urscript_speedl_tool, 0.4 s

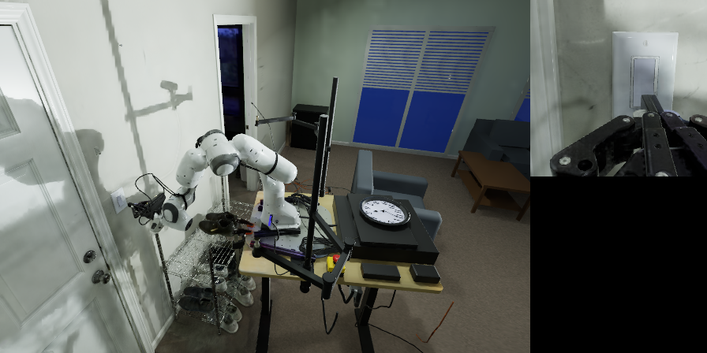R -692 841 1152, -95 -11 30, 30 0 95, 0. Camera 1012, 0 50 87, 100 -1 0

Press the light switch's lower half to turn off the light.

speedl(in_tool([-0.005, 0.006, 0.055, 0.00, 0.00, 0.00]), a=5)
rq_move(255)
